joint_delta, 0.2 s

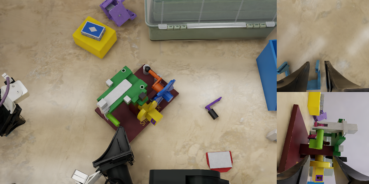R joints 84 134 46 89 67 -95, 193 63 75, 94 34 -3, 1 7 100, 45. L joints 29 80 39 -33 39 71, 253 354 49, 46 -46 -76, -73 -68 -3, 32. Camera 1 1 849, 38 1 -93, 0 -100 -1

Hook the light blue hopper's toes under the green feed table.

R500502500500501500501 L497518494522486480499
